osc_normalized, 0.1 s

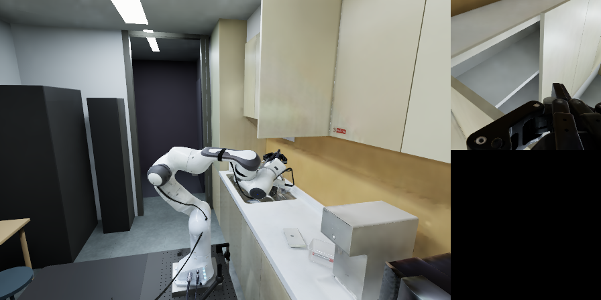R 425 -10 596, 61 72 33, -78 63 6, 0. Camera -98 -1107 863, 20 96 -21, 98 -21 0

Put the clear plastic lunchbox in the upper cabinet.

[0.047, -0.006, -0.072, -0.043, 0.060, -0.080, 1.00]
